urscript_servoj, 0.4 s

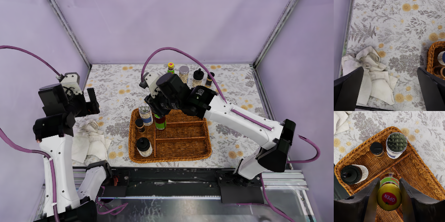R joints 58 93 93 -40 0 0, 237 71 272, 42 65 -64, 84 -54 1, 31. L joints 15 50 63 -49 8 5, 246 357 277, 81 10 -58, 12 -99 -1, 85. Camera -121 12 855, 50 2 -86, 1 -100 -2
servoj([1.0052, 1.6306, 1.6185, -0.6972, 0.0070, -0.0074]) # right
rq_move(164) # right
servoj([0.2675, 0.8761, 1.0943, -0.8626, 0.1459, 0.0864]) # left
rq_move(1) # left

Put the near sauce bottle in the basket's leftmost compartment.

servoj([1.1152, 1.7890, 1.7492, -0.6751, 0.0077, -0.0060]) # right
rq_move(203) # right
